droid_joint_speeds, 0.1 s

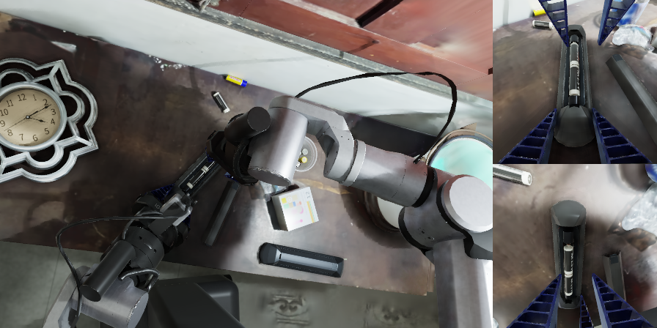R joints -81 -31 80 -80 -80 72 20, 363 -27 60, 0 2 -100, -66 -75 -1, 44. L joints 13 23 -26 -113 34 33 120, 306 48 15, 59 -58 -56, -70 -72 1, 50. Camera 297 200 866, 8 -34 -94, -3 -94 33

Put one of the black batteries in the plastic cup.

[-0.01, 0.10, 0.00, 0.18, -0.05, 0.02, -0.09, 0.57, 0.00, 0.00, 0.00, 0.00, 0.00, 0.00, 0.00, 0.92]
